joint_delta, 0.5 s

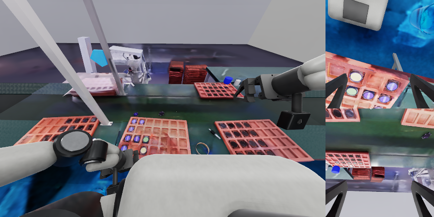R joints 59 92 127 -127 33 -67 -99, 321 -243 403, 57 1 -82, -4 100 -2, 89. L joints -105 94 -134 -135 -55 -28 -45, 161 219 141, 0 0 -100, -26 97 0, 89. Torso joints 618. Base. Camera 65 60 598, 70 0 -71, 0 -100 1

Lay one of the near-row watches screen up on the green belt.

R500500500500500500500501 B524497500
